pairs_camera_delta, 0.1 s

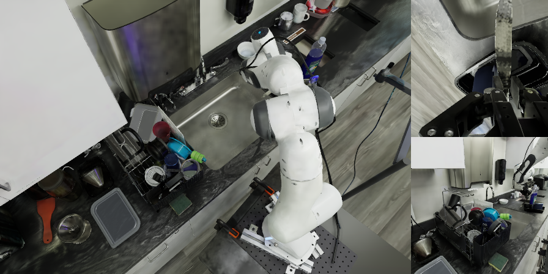R 356 -263 1338, 44 39 81, -27 -80 53, 13. Camera 1251, -1 -45 -89

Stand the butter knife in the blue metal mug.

position x=+55 y=-27 z=-31 rotation rx=+4.7 ry=+9.5 rz=-2.7 grip=-13
